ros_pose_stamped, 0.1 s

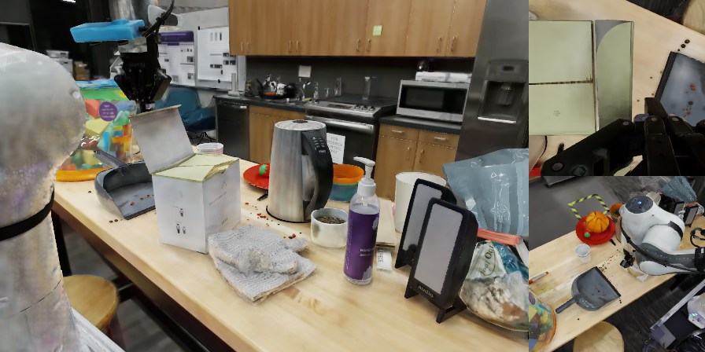R 352 207 251, -2 -1 -100, -21 98 -1, 0. Camera -91 -407 364, 77 55 -33, 58 -82 0
pose: {position: {x: 0.3521, y: 0.2070, z: 0.2510}, orientation: {x: 0.104, y: -0.995, z: 0.005, w: 0.008}}
gripper: {position: 0.0005}

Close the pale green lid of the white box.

pose: {position: {x: 0.3667, y: 0.1616, z: 0.2463}, orientation: {x: 0.113, y: -0.994, z: 0.002, w: -0.001}}
gripper: {position: 0.0000}
